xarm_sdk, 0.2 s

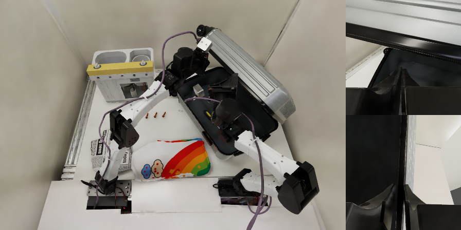R 339 -237 398, 97 -20 15, -9 28 96, 13. L 473 -154 354, 72 -69 -12, -69 -72 1, 0. Camera -174 -17 949, 53 2 -85, 1 -100 -2
right.set_servo_cartesian([339.1, -237.0, 397.6, 81.2, 14.4, 76.2])
right.set_gripper_position(128)
left.set_servo_cartesian([473.4, -154.2, 354.1, 174.8, -82.9, -38.6])
left.set_gripper_position(0)

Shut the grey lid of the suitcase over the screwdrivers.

right.set_servo_cartesian([337.6, -235.4, 394.3, 80.5, 12.0, 76.0])
right.set_gripper_position(53)
left.set_servo_cartesian([474.5, -154.9, 352.1, 174.3, -82.8, -37.9])
